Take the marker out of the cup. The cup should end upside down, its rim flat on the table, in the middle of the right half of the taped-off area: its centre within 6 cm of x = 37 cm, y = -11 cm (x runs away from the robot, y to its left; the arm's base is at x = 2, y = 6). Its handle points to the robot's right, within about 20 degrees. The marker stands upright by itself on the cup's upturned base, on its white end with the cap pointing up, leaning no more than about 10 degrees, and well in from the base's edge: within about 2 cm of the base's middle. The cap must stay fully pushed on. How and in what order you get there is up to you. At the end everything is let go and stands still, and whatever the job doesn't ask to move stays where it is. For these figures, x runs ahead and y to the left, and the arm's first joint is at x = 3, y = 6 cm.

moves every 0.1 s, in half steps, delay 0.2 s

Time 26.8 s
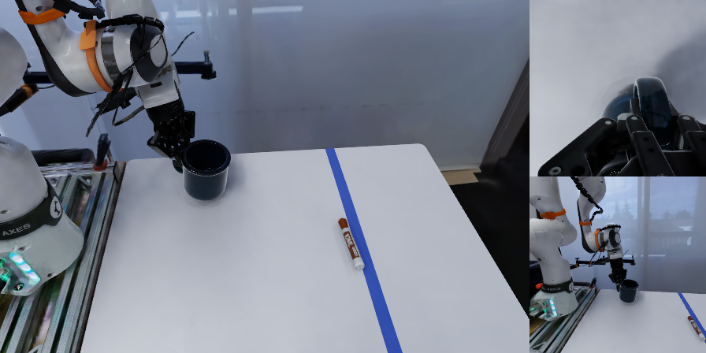C543 R459646424515598492546501589024e416486380

R542458494507514507490
R546458493507518514490
R557456493512526521490
R566454499516530530490
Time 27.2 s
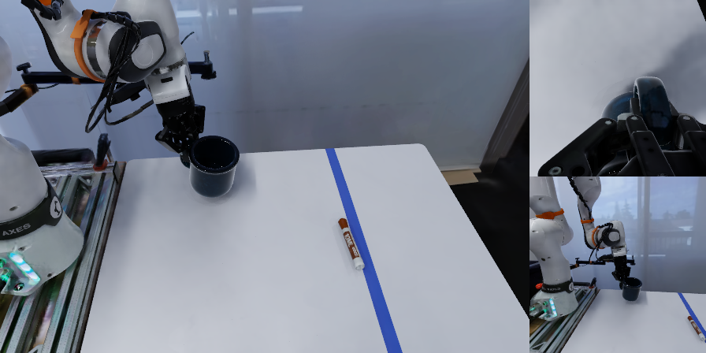C543 R465642423511599496551498586024e410485379

R580452506525538538490
R591452513532542543490
R602454519541546547490
R611460525549550551490
